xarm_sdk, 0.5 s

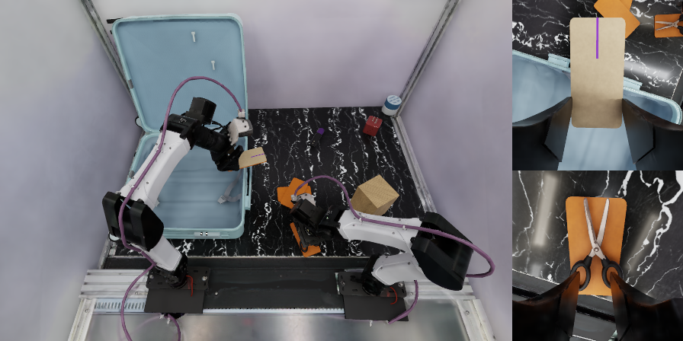R 138 -117 31, 33 17 -93, 40 -92 -2, 37. L 315 125 243, 22 -65 -73, -95 -32 1, 62. Camera -197 10 958, 55 5 -83, 4 -100 -4
right.set_servo_cartesian([138.2, -117.1, 31.1, -178.6, -21.9, 23.2])
right.set_gripper_position(360)
left.set_servo_cartesian([315.4, 125.3, 242.6, 179.3, -43.2, -70.7])
left.set_gripper_position(600)

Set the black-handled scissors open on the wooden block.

right.set_servo_cartesian([136.7, -119.5, 22.6, -180.6, -19.2, 24.4])
right.set_gripper_position(359)
left.set_servo_cartesian([315.2, 125.4, 243.4, 179.4, -43.3, -70.8])
left.set_gripper_position(199)
